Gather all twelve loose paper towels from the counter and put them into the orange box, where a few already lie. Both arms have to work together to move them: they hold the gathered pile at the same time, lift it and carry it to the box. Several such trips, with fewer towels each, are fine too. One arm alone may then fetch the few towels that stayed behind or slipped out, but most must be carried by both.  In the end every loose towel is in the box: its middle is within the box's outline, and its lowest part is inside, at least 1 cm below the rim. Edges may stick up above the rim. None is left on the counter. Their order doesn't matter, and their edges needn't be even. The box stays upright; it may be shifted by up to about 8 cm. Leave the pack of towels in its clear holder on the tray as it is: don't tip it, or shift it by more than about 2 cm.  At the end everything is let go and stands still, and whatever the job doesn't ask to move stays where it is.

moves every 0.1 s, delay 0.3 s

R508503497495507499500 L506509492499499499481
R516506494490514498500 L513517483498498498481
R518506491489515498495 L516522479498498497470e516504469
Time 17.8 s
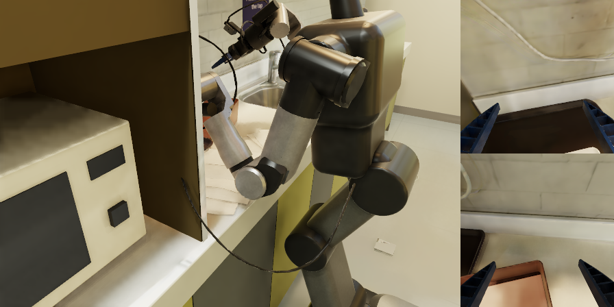C528 R487579585427559534544503590102e593567572 L427578496429523566568501573102e517606419

R517506491489515498495 L517522480498498497480e514502464
R517505491489515498495 L517522479497498498472
R517505491489515498500e497487506 L518522480497498497482
R518505491489515498500e500483508 L517521479498498497475e521499473
R520505495491515497500 L518521480498498497483e521497470
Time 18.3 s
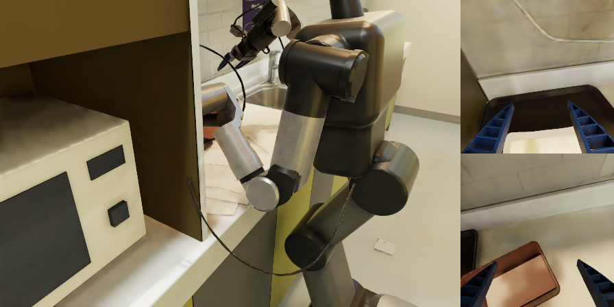C528 R497584582441570540568517572097e590567572 L434587486427528563565501576058e524607409

R519506493490515498495 L518522479497498498478
R518507492489515498495e501484506 L518520480498498498486
R518506492489515498494e506474511 L518520479498498497483
R519505496490516497500 L518520479498498497490e526492478
R519506496490516497500 L518520480498499497492e527490478
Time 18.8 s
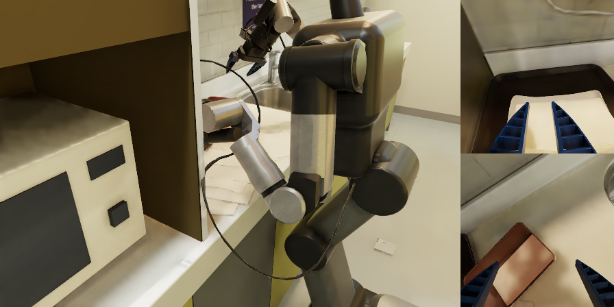C528 R507588577455581538585527544092e588562574 L443598476426534559562500578021e537606397

R519506496490516497500 L519520479497499498500
R520506496490516497495 L519519479498498498492
R520507495489516498495 L519520479498498497495
R520507495489516498495 L519520479498499497500
R520507495489516497500e512487504 L519519479498499497500
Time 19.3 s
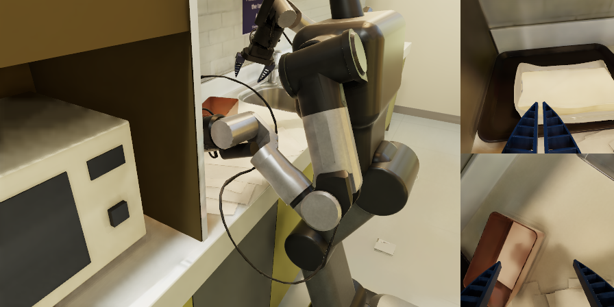C528 R516591574469590532595528512087e591553577 L451607465426539555560500580000e551601388

R520507496489516497500e514486504 L520519479498499497500
R519507497490516497500 L520518480498499498500
R520508495489516497495 L520519479498499498500
R520508494489516498495e519488502 L521519479498498497500
R521508496489517498494e523483503 L521519478498498497500
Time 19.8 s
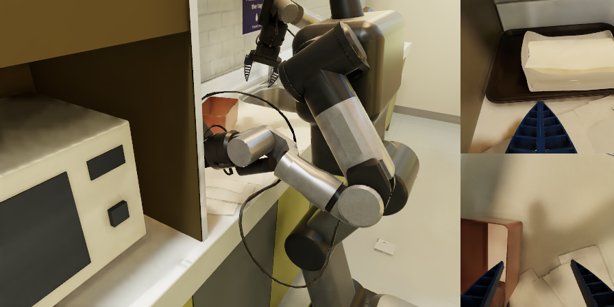C528 R526595571481596520595523479083e597548579 L461616454426543552558500582000e566593381

R522508497489516497500 L521518478499499498500
R519508496490515497500 L519518479498499497500
R515507497492513498500e519484500 L517516483498499497500
R512505497493510498500e518479500 L513511488
R510503501497506498500 L508508492
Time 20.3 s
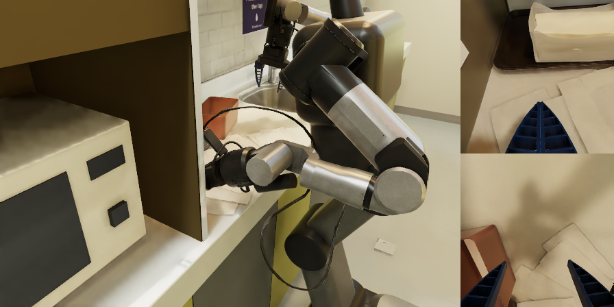C528 R536599567489599504585512449075e606544579 L470625444427548549555500583000e577582376

R506502500497505499495 L507506494
R506503498496506499495 L507505494499500499500
R506503499497505500500e509489499 L508506493
R505502499497504500500e509488499 L506504495
R507503500498504499500 L506504496
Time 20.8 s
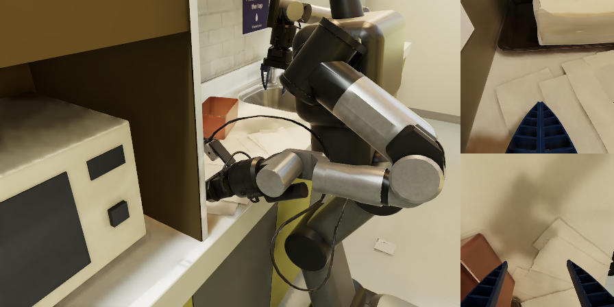C528 R541600566491600496578505438071e611539579 L474628439427549548555500584000e580575374

R505503499497504499500 L505505496
R505502499497504499500 L505505495
R504501500498504500500 L505504496
R502501500 L503502498e504499502
hold
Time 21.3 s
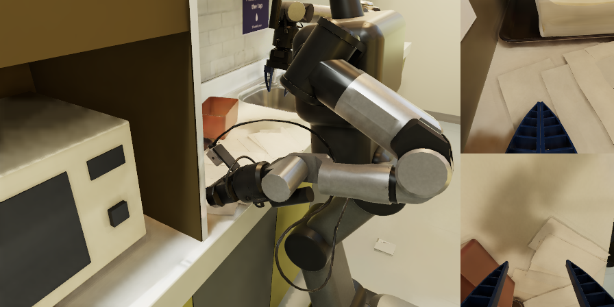C528 R543601565492599492574501433071e615536578 L477630436427549548555500584000e582572373

hold
hold
hold
L500503500
L500506500
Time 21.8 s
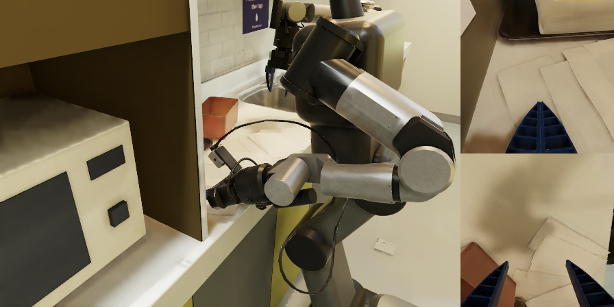C528 R544602565491599491573500431071e616535578 L478631436427549548555500583000e582572373

L500505501
L500504502
L500506502
L500504501
L500504502
L500505502
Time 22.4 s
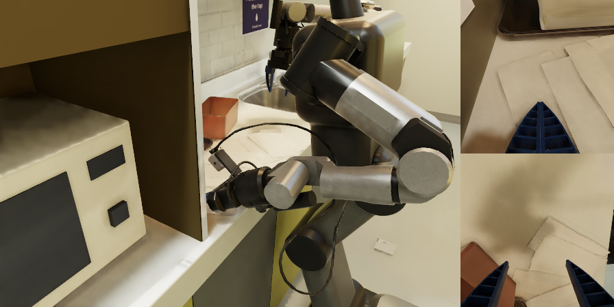C528 R544602565491599491573500431071e616535578 L478634436428550547555500584000e582573373

L501505502
L500504502
L500506502
L500505501
L500500500
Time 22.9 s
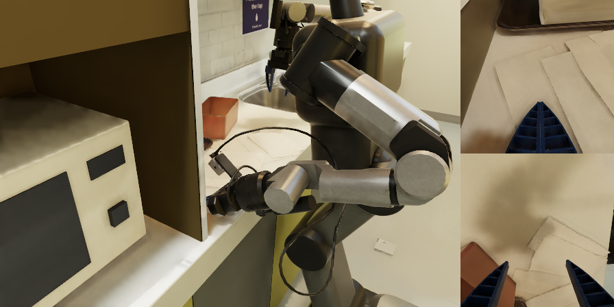C528 R544602565491599491573500431071e616535578 L478636436427550548555500584000e581574374

L500500500
hold
hold
hold
R508505489501506498500 L500502500
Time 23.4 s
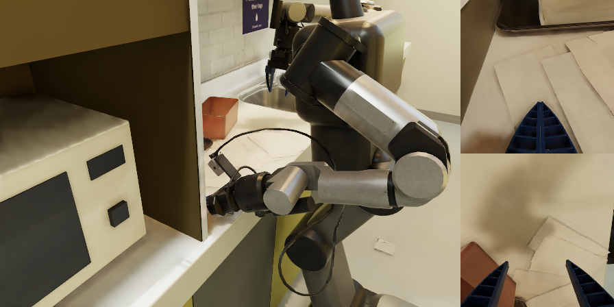C528 R544602565491599491573500431071e616535578 L477636436427549548555500583000e581574374

R517510477502511496500 L500502500
R518510477502509496500 L500503500
R518512478503509496500 L498502504
R519515477503511496500 L496502508
R515512480502506497500 L497502507
R514514482502506497500 L498502509
